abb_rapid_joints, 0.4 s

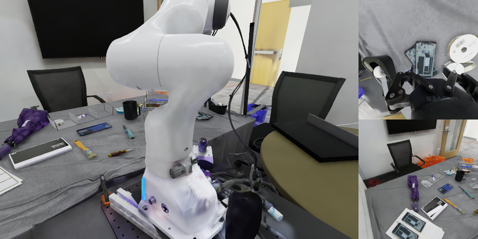R joints -54 51 5 -82 -5 131 -29, 458 -554 58, -1 1 -100, 34 94 0, 88. Camera -315 224 433, 72 -58 -38, -63 -78 0
MoveAbsJ [-54.3,50.7,5.1,-81.5,-5.4,131.5,-29.1], vmax, fine, tool0;
g_MoveTo 88.0;

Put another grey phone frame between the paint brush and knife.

MoveAbsJ [-54.4,51.5,5.1,-81.5,-5.5,133.2,-29.2], vmax, fine, tool0;
